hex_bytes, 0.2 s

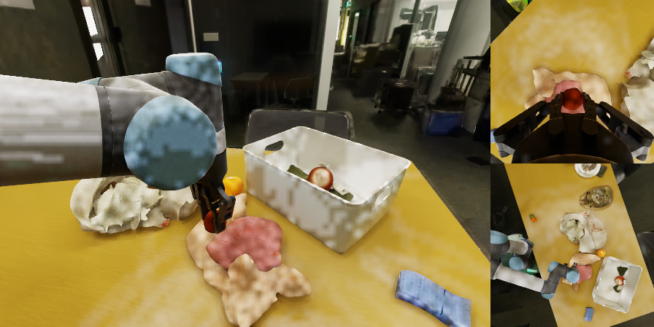R -76 330 378, 0 100 0, -64 0 77, 39. Camera 470, -1 48 88, 100 3 0

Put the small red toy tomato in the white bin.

5807886997FF80263DFFF
